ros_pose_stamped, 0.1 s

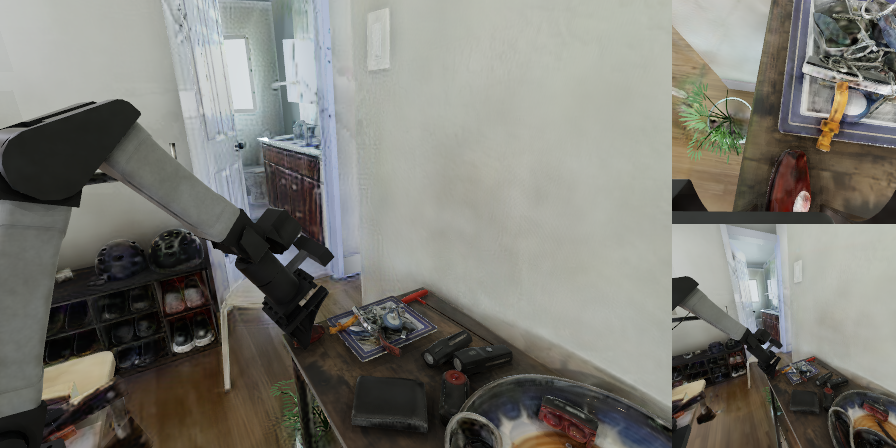R 375 177 23, 53 7 -85, 15 -99 1, 54. Camera 218 -370 438, 40 86 -33, 90 -44 -6
pose: {position: {x: 0.3749, y: 0.1775, z: 0.0229}, orientation: {x: -0.958, y: -0.073, z: -0.276, w: 0.013}}
gripper: {position: 0.0536}

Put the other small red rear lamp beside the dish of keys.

pose: {position: {x: 0.3797, y: 0.1641, z: 0.0905}, orientation: {x: -0.957, y: -0.004, z: -0.290, w: 0.003}}
gripper: {position: 0.0538}
